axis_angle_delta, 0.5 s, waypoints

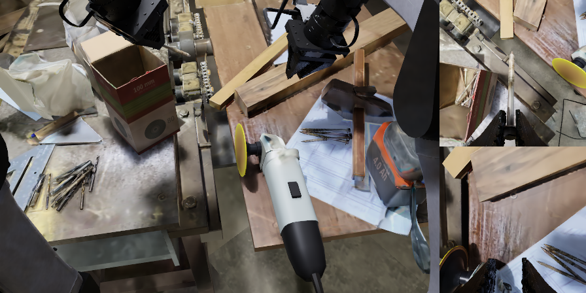R 463 -54 134, 10 34 -93, 30 -90 -30, 22. L 371 167 260, 39 -23 -89, -57 -82 -4, 10. Camera -83 0 567, 63 12 -77, 11 -99 -6

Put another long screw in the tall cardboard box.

right position: -3.3 -1.1 -1.6; rotation: -0.20 -0.19 0.96 41.7; gripper: 2.3
left position: -0.2 11.4 -0.7; rotation: 0.67 0.73 -0.15 15.8; gripper: 0.0
